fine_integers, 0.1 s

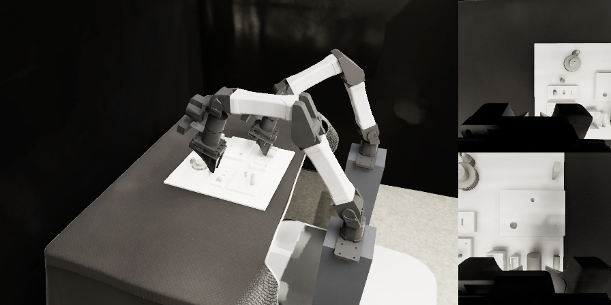R 366 -67 36, 33 0 -94, 0 -100 0, 50. L 452 242 125, 31 -1 -95, -1 -100 1, 26. Camera 22 1153 819, 33 -78 -53, -92 -39 0
36624,-6735,3594,30944,-3,5299,4979,45210,24219,12537,30930,-161,4843,2644

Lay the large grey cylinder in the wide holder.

36624,-6735,3594,30944,-3,5299,1932,45210,24218,12536,30930,-157,4843,2671
